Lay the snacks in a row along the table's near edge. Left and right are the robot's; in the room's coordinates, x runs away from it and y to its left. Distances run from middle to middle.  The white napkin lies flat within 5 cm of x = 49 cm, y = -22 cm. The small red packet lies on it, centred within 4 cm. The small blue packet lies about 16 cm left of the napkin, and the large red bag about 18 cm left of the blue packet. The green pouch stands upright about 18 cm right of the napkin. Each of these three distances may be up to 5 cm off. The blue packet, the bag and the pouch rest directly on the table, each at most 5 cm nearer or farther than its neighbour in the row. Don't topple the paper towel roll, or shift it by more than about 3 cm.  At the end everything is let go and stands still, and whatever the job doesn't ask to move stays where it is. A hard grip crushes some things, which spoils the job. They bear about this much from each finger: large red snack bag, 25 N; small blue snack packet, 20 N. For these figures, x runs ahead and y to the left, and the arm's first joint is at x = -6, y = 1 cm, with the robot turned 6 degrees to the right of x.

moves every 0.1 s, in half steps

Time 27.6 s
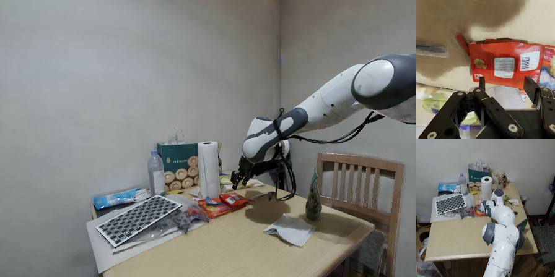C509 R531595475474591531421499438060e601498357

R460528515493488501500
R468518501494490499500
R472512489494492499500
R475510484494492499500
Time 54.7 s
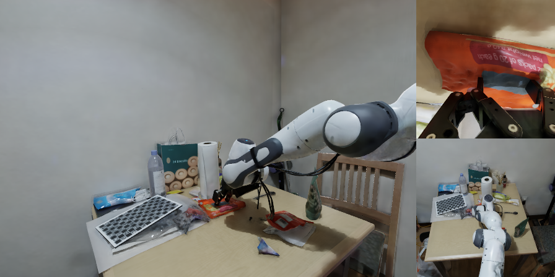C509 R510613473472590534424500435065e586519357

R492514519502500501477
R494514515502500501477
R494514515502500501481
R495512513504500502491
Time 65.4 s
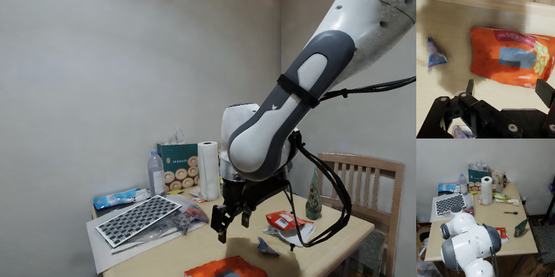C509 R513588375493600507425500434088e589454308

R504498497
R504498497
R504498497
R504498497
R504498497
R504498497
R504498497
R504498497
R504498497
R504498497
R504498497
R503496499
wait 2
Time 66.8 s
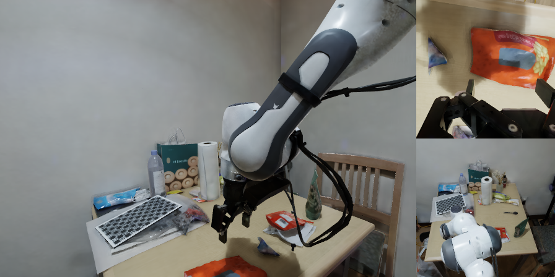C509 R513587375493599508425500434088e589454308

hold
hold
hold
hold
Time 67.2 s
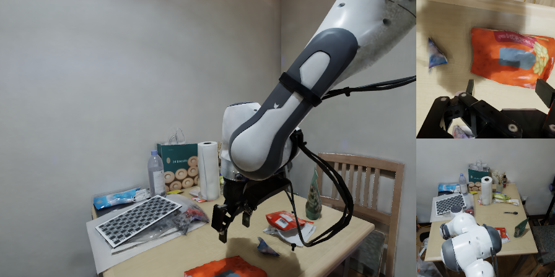C509 R514587375493599508425500434088e589454307

done
